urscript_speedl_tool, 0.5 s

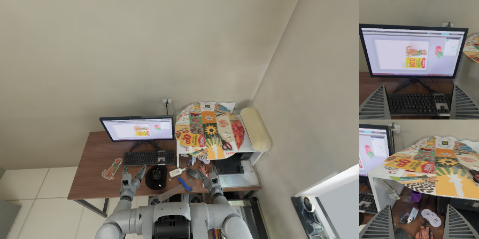R 171 1129 493, -16 43 89, 98 -4 20, 101. L -295 1070 477, -1 37 93, 100 -3 3, 119. Camera 1398, 0 77 63, 100 1 0

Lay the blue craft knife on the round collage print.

speedl(in_tool([-0.086, -0.070, 0.038, 0.20, -0.10, -0.10]), a=5) # right
rq_move(81) # right
speedl(in_tool([0.000, 0.000, 0.000, 0.00, 0.00, 0.00]), a=5) # left
rq_move(2) # left
